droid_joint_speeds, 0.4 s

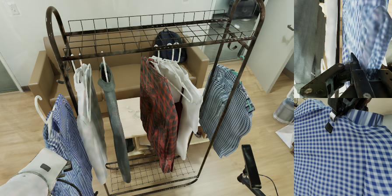R joints -30 -48 59 -118 24 132 23, 452 381 856, 71 3 -70, -4 100 0, 16. Camera 98 157 1426, 71 -16 -69, -22 -98 0

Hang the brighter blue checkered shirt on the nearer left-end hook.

[-0.36, 0.20, 0.34, 0.05, -0.01, 0.29, -0.01, 1.00]
